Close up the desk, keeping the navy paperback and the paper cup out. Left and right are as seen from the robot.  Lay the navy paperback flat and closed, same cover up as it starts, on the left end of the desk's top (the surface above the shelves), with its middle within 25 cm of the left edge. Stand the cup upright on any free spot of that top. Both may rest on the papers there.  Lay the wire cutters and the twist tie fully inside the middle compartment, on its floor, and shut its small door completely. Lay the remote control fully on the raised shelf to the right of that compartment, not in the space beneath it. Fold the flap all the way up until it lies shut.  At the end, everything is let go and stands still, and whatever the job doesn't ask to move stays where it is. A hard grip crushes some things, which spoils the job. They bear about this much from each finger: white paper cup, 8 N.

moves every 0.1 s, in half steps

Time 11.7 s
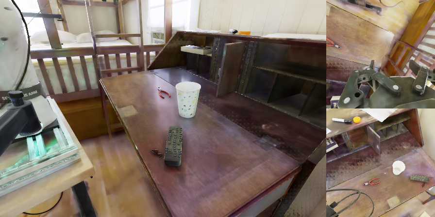C528 R438482473489598515424482562087e375415365

R517518492493510498500
R534534482485522497500
R552554473478532494500
R563566467473538491500
R552554476478530491500
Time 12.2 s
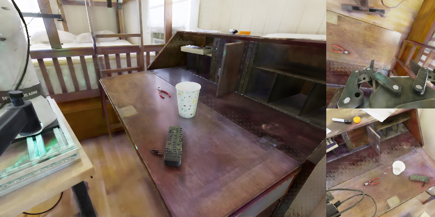C528 R444489469492599507433490574087e377414368

R553554477477532490500
R557554476478534487500
R550544480480528487500
R553548477481530485500
R559552472479532483500
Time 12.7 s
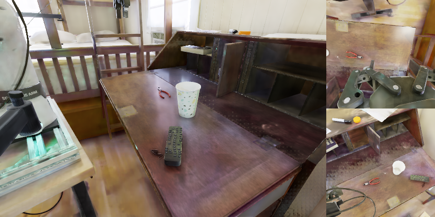C528 R452498465497600496447502585087e380414374

R552544476481528485500
R554550472479528483500
R559554468480530480500
R549544472483526481500
R551548468481526479500
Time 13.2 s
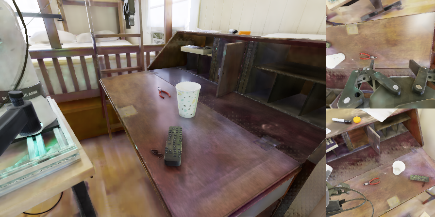C528 R462507459504598483464518591087e385414379

R555552463480528477500
R550544467483524478500
R552548463485526477500
R556550458483528475500
R547542462485524477500
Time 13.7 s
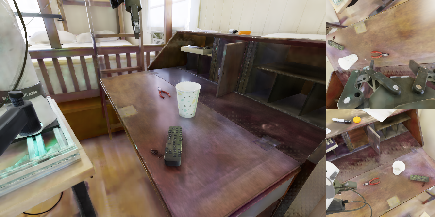C528 R472517451514594468485533593087e390415384

R548546458485524474500
R553548454485526471500
R545542460488522474500
R547544456489522473500
R551546451490524470500
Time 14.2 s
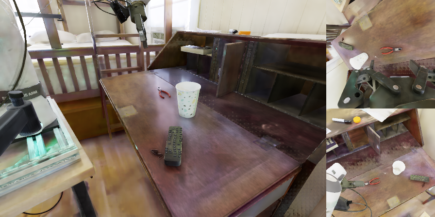C528 R480524443521588458503542591087e395416387

R544540456491520472500
R545542450493522470500
R549544445493524468500
R542536453494520472500
R544538446494522469500
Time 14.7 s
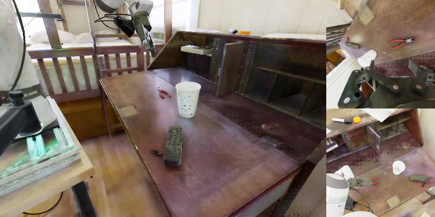C528 R489532433530580448526545585087e401417390

R548540441496522465500
R541534448497518470500
R542538443499520468500
R544538439500522467500
R538532448501518472500
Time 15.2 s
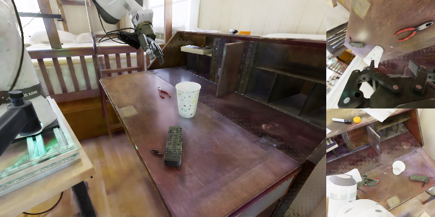C528 R496539422538572441546541579087e406419392

R539534443503520470500
R542534436505522466500
R534528446504518469500
R535532441506520468500
R537532437507522467500
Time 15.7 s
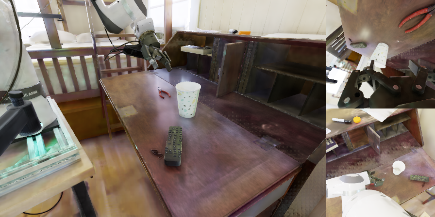C528 R502544412542565437562530572087e410421393

R530526447507518472500
R530526447508516474500
R528524451508516474500
R528522454509514476500
R523520460507512480500
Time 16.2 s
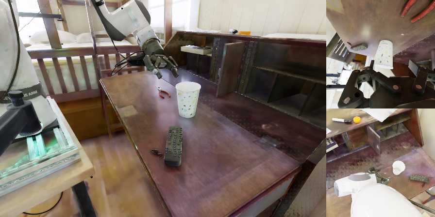C528 R508549402545560434575516564087e415423393

R520518467507510482500
R517514472506508485500
R513512478508506487500
R513510480507504490500
R513508480507504490500
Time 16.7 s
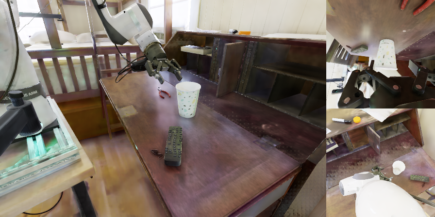C528 R510551397546558433580506559087e417424393

R511508479506504491500
R511510479506504491500
R508508484504502492500
R506506488
R505504494
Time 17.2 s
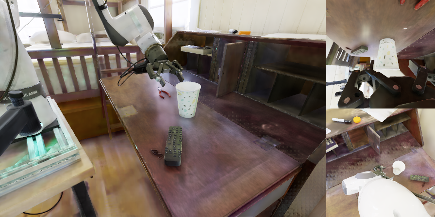C528 R512552395546557432582501557087e418424393

R504504495
R502502496
R502502496
hold
hold
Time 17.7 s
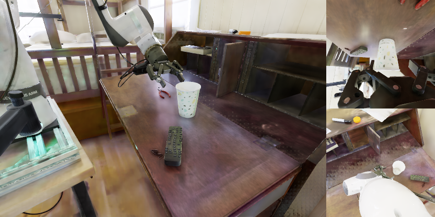C528 R512553394547557433582500558087e418424393

hold
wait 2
R506510485
R513524470
R523530455
R528534448
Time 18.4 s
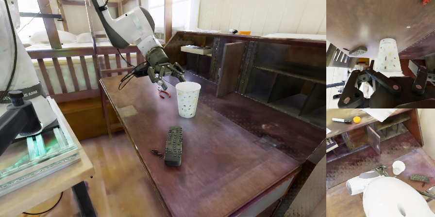C528 R513554391548557433581500558087e419425393

R524526462
R526518468
R527508477
R530504480
R528502484
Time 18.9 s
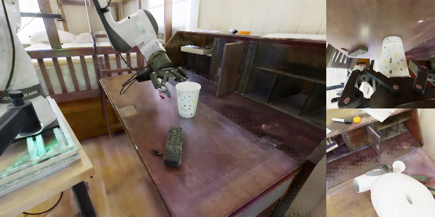C528 R517557383547557433582500558087e422426391

R527504487
R526504488
R527504489
R527504489
R527504489
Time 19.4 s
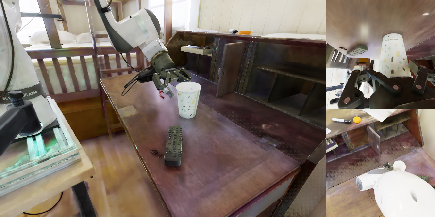C528 R519557379547557433582499558087e423426390

R526504491
R522504493
R519504498
R517504502
R515504503
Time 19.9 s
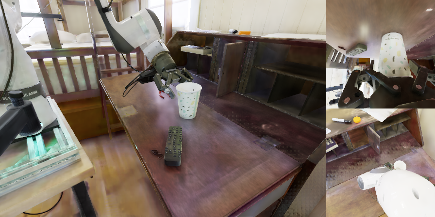C528 R520557378547557433582499557087e423426390

R515504503
R515504503
R511504502
R506502501
hold
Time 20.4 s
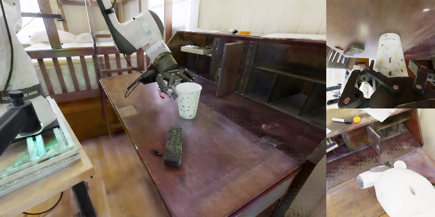C528 R522558379548557433582500558087e425427390

hold
R497498500
R496496498
R497496500
R497496500
R497498500
R497498500
R497498500
R497498500
R497498500500500500493
R497498500500500500493
R497498500500500500495
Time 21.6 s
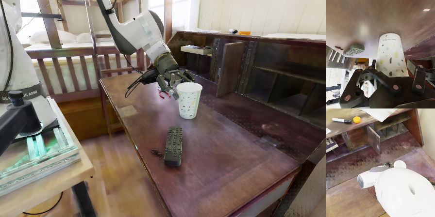C528 R522558379548557433581500558080e425427390

R497498500
R497498500
R497498500
R497498500
R497498500
R497498500
R497498500
R499486498
R498474497
R498456497
R495442496
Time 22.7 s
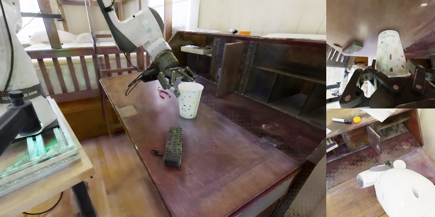C528 R523555379548557434581500559080e423426389

R498414511501496504500
R505392526499490506500
R519388561502476509500
R530394593504464512500
R538408617505456514500
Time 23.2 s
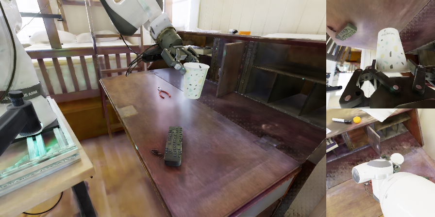C528 R527538385553559439575502567080e413421385

R547416625505452514500
R553420628506452511500
R557422630507452510500
R558424632506452508500
R556424633506450505500
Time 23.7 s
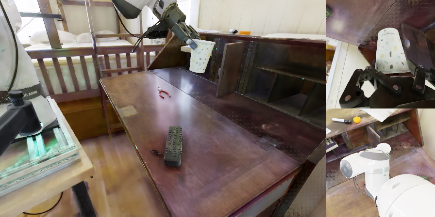C528 R537519410566565463546503588080e407418383

R553424636505450504500
R550426638505450504500
R547426640506452501500
R543428643504452499500
R543430646505452496500
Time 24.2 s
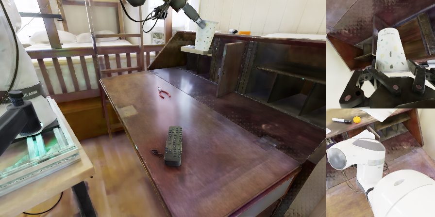C528 R544502435574566489515500599080e406418384

R542434647505452496500
R546438649504452495500
R547442650502452493500
R547454638502456493500
R545464624501462494500
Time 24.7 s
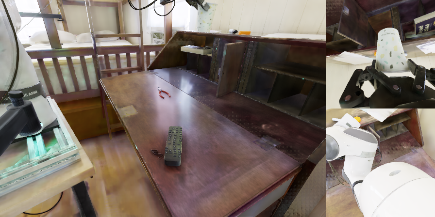C528 R548488457577562511487498599080e408419386

R543472613501466494500
R538486587501476494500
R550490582502478496500
R560494582502480496500
R571492589502478496500
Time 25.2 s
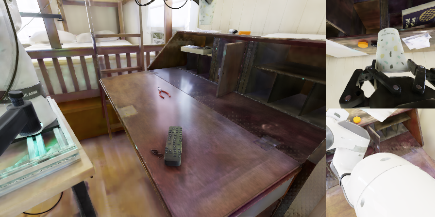C528 R552480471577559524470500595080e414421389

R585504586502484496500
R601518579503488498500
R601528566504492499500
R607534562
R605536556
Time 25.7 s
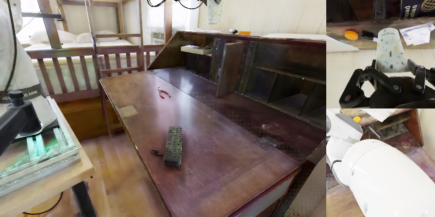C528 R565479483576557531462502592080e426430395

R599534550
R583532543
R568536536
R556540530
R549542525
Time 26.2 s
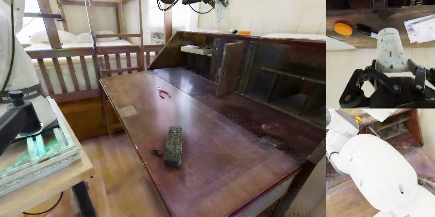C528 R576482487577556532461502592080e436438399

R540540523501502504500
R532540519502502506500
R525540516502504506500
R521542514502504506500
R517544512502504506500
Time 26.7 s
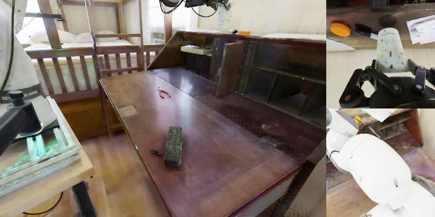C528 R579485489576556532461501592080e438441400

R515546513
R515542513
R514534512
R514528512
R514526512
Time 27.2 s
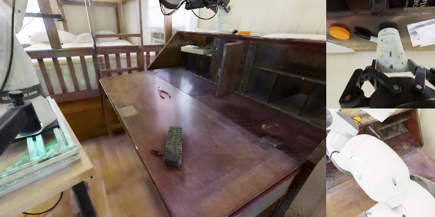C528 R579487489576557531461501592080e439442400

R514524512
R513526510
R512524509
R510518507
R507508502
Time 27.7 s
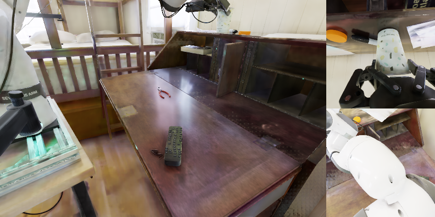C528 R580491490576557531462500592080e441445402

hold
R500496497
R498496497
R498498497
R498500497
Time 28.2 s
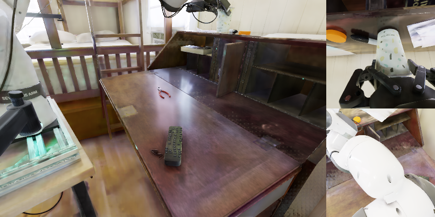C528 R581490490576557531462500593080e441446402

R498500497
R496500498
R496500498
R496500498
R496500498
R496506498499498498507
R496514498499498498507
R488516494500498500505
R478518491
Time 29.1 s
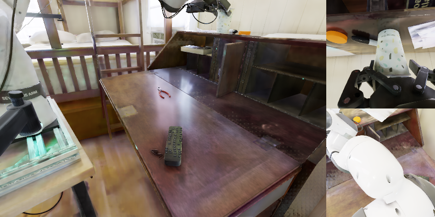C528 R581492490576558530463500593087e441445402

R457512483
R435506474
R412498464499500498500
R396492453
R387492448498502501500
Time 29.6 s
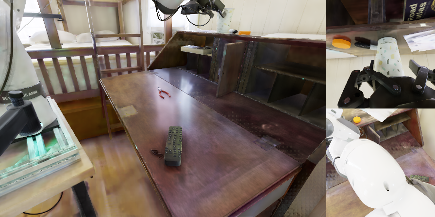C528 R574493488576557530463500593087e436440402

R388504435503510508500
R392516424507520512500
R404524427507522512500
R412532424507528515500
R417538420505532519500
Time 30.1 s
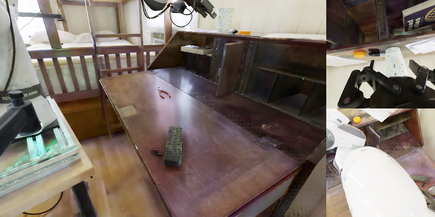C528 R560495475576561521479493597087e423428397

R429532436504526515500
R429532436502528513500
R429534431501532514500
R437530440500526513500
R436528438500528513493
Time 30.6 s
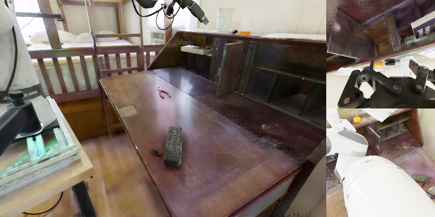C528 R551501462573569507501490599086e415423394

R433530432502530513493
R438528439501528512495
R434530437501528512500
R432532434500530513500
R435528441500528513500
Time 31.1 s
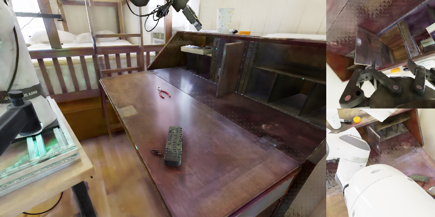C528 R543507449567574492523490597080e410420391

R436530438500530513500
R433530435500532513500
R438530439500528513500
R440532438498530511489
R439532433498530511489
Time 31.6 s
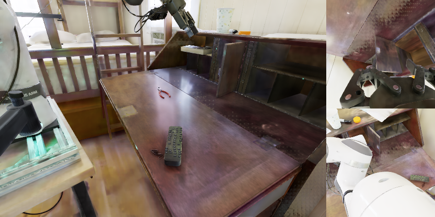C528 R534513436557579477544494590073e407419388

R443530438497530510493
R444532437497530510500
R446534433497530510500
R450532435496530508500
R453534432495530506500
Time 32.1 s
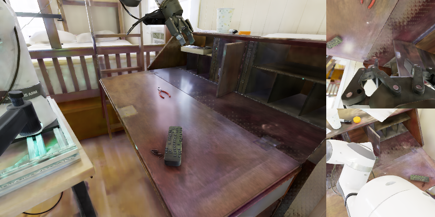C528 R527519423546581464561500579070e406418387

R454536430495530506500
R456536433496530505500
R459536430495530504500
R463538428494532505500
R467540427492532503500
